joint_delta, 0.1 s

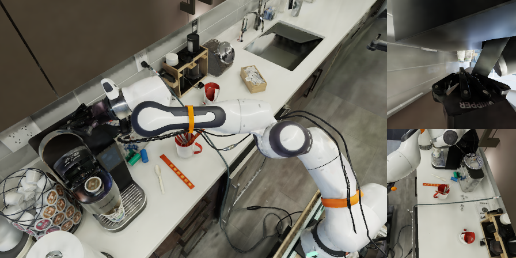R joints -10 63 73 -61 -8 159 -54, 806 468 405, 44 87 -24, -89 45 1, 0. Camera 187 525 999, 43 -44 -79, -72 -69 -1

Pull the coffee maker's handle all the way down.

R559518486582496476497499
